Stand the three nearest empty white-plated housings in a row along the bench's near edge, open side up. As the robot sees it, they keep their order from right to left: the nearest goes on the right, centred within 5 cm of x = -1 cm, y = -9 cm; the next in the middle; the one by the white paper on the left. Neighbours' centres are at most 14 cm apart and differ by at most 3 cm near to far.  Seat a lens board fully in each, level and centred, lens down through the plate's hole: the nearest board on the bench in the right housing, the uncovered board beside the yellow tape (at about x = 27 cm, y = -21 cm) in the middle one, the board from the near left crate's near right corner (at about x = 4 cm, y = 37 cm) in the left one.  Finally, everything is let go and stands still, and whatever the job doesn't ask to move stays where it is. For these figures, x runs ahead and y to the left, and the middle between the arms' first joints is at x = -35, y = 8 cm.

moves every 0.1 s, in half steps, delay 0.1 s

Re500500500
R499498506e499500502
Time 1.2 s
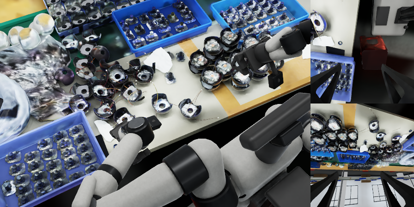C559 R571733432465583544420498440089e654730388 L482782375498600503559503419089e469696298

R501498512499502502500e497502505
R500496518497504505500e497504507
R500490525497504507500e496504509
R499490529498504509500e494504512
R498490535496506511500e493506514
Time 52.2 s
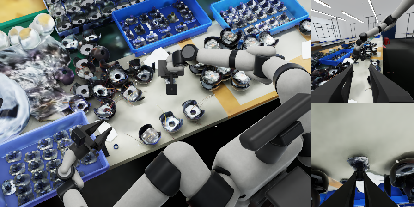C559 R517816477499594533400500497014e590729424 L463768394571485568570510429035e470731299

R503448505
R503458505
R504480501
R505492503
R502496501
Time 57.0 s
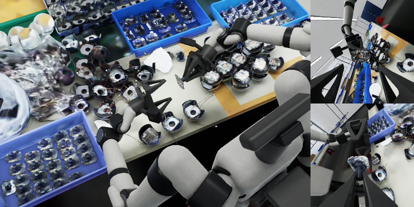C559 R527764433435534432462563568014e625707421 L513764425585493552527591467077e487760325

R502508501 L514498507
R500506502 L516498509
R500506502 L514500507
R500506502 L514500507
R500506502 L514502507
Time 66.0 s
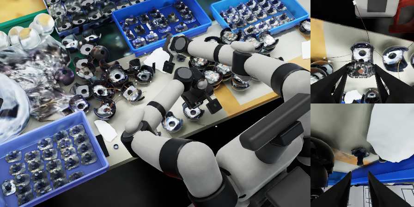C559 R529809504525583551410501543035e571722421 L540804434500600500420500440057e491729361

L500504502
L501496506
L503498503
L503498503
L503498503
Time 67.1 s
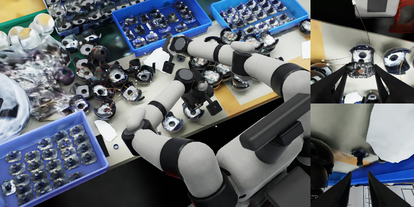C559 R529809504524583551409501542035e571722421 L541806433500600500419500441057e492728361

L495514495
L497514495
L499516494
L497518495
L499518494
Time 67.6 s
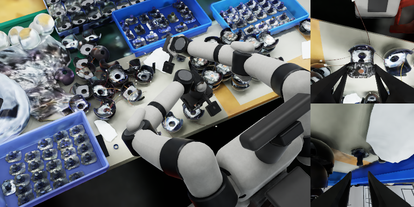C559 R529809504524583551409501542035e571722421 L540808433500600500420500440057e492729361

L503516495
L503516497
L503516497
L501518496
L503516495
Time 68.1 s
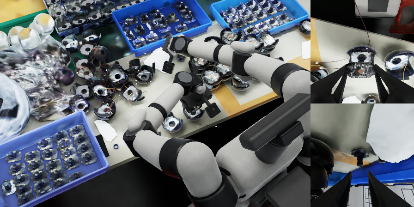C559 R529809504524583551409501542035e571722421 L540811434500600501420500439057e493730361

L503516495
L503516495
L503516495
L501518496
L503518495
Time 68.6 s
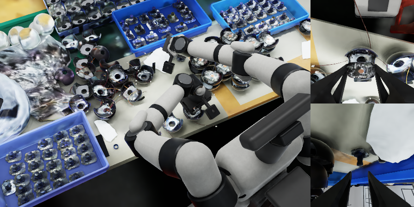C559 R529809504524583551409501542035e571722421 L540814434500600500421500439057e494731362

L503512495
L503506495
L503504495
L501504496
L501504496
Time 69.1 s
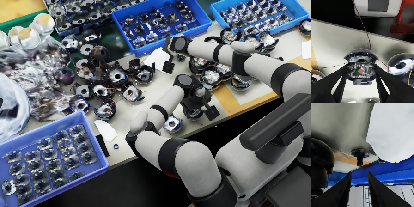C559 R529809504524583551409501542035e570722421 L540815433500600500420500440057e494732362

hold
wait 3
R501508504
R503514505
R503528505
R501538506
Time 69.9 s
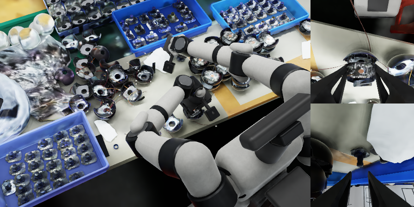C559 R530810506525582551410500543035e569724420 L540815433500600500420500440057e494732362

R505540503
R505542495
R499528494
R493514497
R493504497
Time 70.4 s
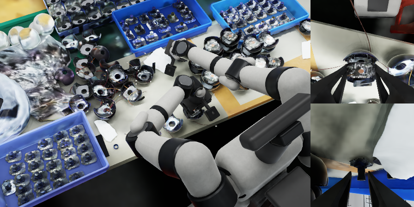C559 R531818507524583551410501543035e569734418 L540815433500600500420500440057e494732362

R495500497
R498496500500500500472 L500500500500500500520
R501494504500502500472 L500500502500500500520
R501494504500502500484 L500500500500500500515
R501496504500500500493
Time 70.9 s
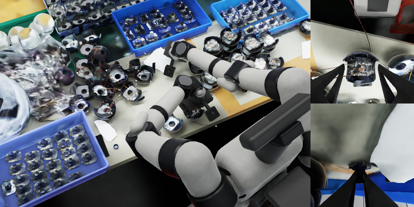C559 R531819507524583550410500543015e568736418 L540815433500600500420500440074e494732362

R498498500500500500493
R500498502500500500493
hold
R500488500 L500490500
R497480497 L500484500
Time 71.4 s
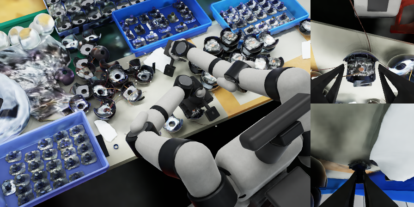C559 R529819506523584550409500541015e569734418 L540815433500600500420500440075e494731362

R505456503 L498454500
R515438511504504499490 L496428501
R518448514504504499490 L493438504
R515464519506504499490 L489464505
R509480510 L490482500
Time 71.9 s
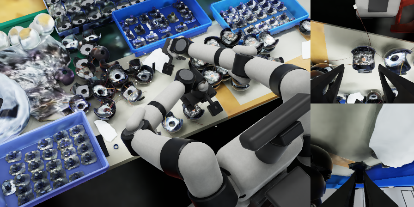C559 R529810505523583550409500542015e572726421 L541804433501600501419501441075e491728361

R502490501 L491486498
R505490503 L494482501
R506488507 L494480501e495476503
R506488507 L492482502e495474505
R503488505 L492486502
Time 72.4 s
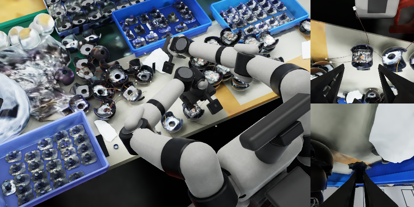C559 R529809504524583550409500542015e574725422 L540801433500600500419500441075e490726361

R503490505 L497494503
R504492507 L498498500
R506494507
R504494507
R503494505
R501494504
R503496503
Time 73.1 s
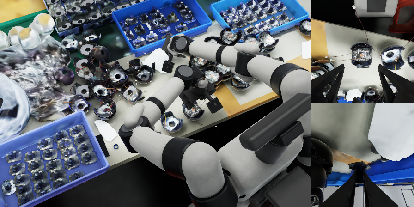C559 R528808505524583550409500542015e574725422 L540801433500600500419500441075e490724361

R505500503
hold
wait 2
R500488490495498503490 L495490495504502499500
R500476482490498509490 L491480490508504500500
R505444470483498516490 L483460481518508498500
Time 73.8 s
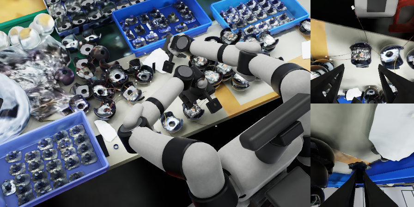C559 R528808503522585548409500541015e578723423 L540799432500600502419501441075e488723360

R510422463478496520490 L478446476524512497500
R515420458474496522490 L467442475526512498500
R516432455472496523490 L464448476528510498500
R512456446470494523490 L470456476528512498500
R510470444469494524490 L472462478528512498500
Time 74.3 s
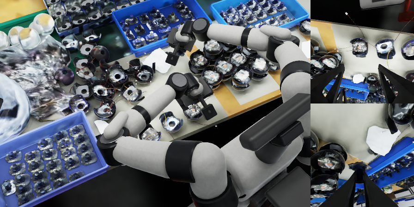C559 R528791489500597525408490539015e598712427 L535785426506597525414517453075e476714346

R506476447469494526490 L475464481528514498500
R506480447469494526490 L479466480528514498500
R505486443469494526490 L479466480528512498500
R503484444469494528490 L480466478528514496500
R503482444469494528490 L479464478528514496500
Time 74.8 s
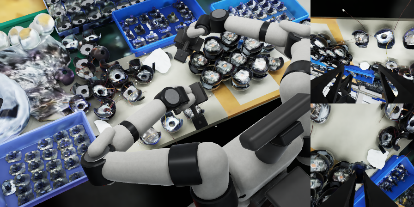C559 R528785476479598499410481538015e609709426 L531777421513588545410529467075e470708332

R503482444469494526490 L477464479528512498500
R503482442469494526490 L480464478526512498500
R501482440468494528490 L480464478526512496500
R501482442468494528490 L479462480528514498500
R503482444469494528490 L480464478528514498500e504462446
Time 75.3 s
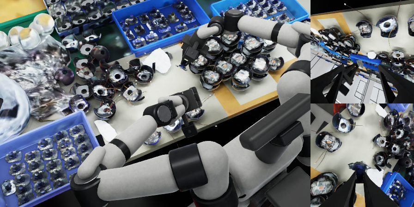C559 R528780462458586471413471540015e617710425 L526768416522575563409538486075e468702317

R501480442469494526490 L482466477528512496500e507462449
R501480442469494526490 L479460480528512498500
R501480442469494528490 L479460482528514498500
R505482441467492526490 L483464479528514498500
R505482441467492526490 L491476490528512496500
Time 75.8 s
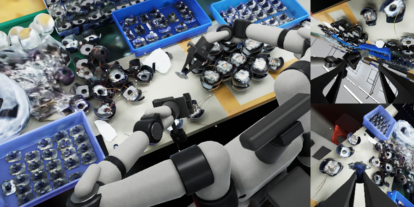C559 R528773446440559446420462546015e621714423 L521757411533554578410542510075e469695305

R503480442469494526490 L500486498526514496500
R505482443469494526490 L513502511525514494500e496518519
R505482441469492524490 L512514524526512496500e494530534
R505494458478494513490 L517510519516510498500
R502496463482496512490 L512498509508506498500
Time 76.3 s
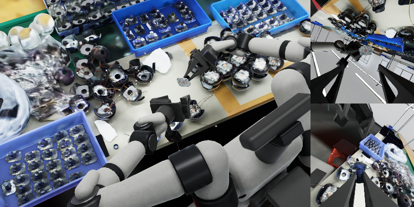C559 R528768435434533433426458552015e623719421 L522757413542537583413542525075e469697305

R500488463483496516490 L505498503
R502490463483494514490
R503496469486494509490
R502498481491498506490 L504500509
R499500488 L507504513
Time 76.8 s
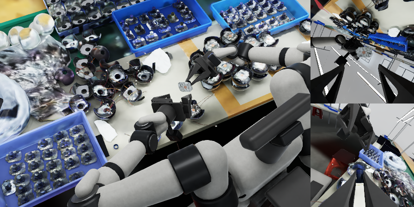C559 R529765429433518428429457556015e624722420 L523757414543535583413542527075e468699306

R498500492 L507506513
R499500494 L505506511
R499500494 L503506512
R499500494 L503506512
R499500494 L501508512
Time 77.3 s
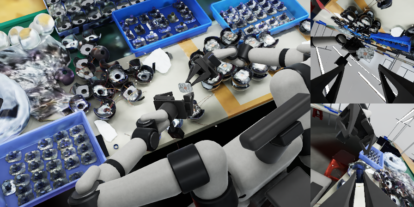C559 R529765428433517428429457556015e624723420 L525757416545534583414542529075e468701309

R499500496 L500506508
L497506505
L497504503
L497504503
L497504503
L497504503
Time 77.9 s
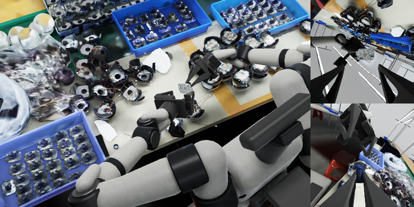C559 R529765428433517428429457556015e624723420 L525758417545534583414542529075e468702310

hold
hold
hold
hold
L504508507498500499493
L506514515497498497493
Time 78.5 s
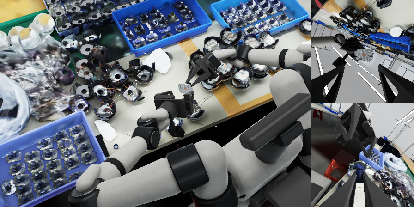C559 R529765428433517428429457556015e624723420 L525758418544534583414542528074e468702310

L511518520497498495500
L513520520496498493500
L511516520497498495500
L509512512
L509508510
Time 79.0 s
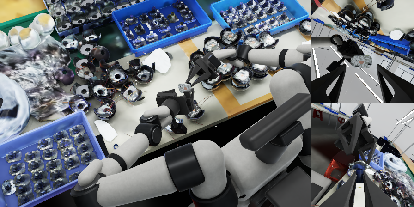C559 R529765428433517428429457556015e624723420 L527762423544535583415545526068e467707315

L507506511
L507504511500500498500
L506504509
L504506507
L504506507
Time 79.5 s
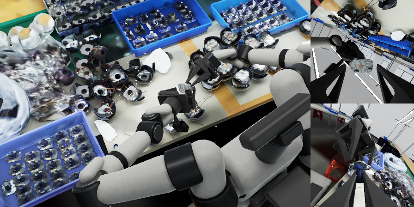C559 R529765428433517428429457556015e624723420 L528764425544534583415546526068e468709318

L506504509
L505502505
hold
L500500500500500498470
L500500500500500498470
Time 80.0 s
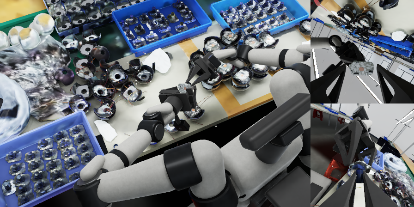C559 R529765428433517428429457556015e624723420 L529764426544534583415546526056e468710319

L500500498500500498483
L500500498500500500490
L500500498500500500490
L502500500500500500490
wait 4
R500500500500500500522
R500500500500500500522
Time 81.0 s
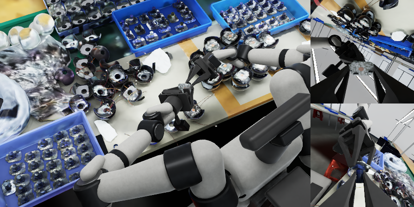C559 R529765428433517428429457556016e624723420 L529764426544534583415546526049e468710319

R500500500500500500517
hold
hold
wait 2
R504504509 L497500497498498499490
R510508518 L497498495496498499490
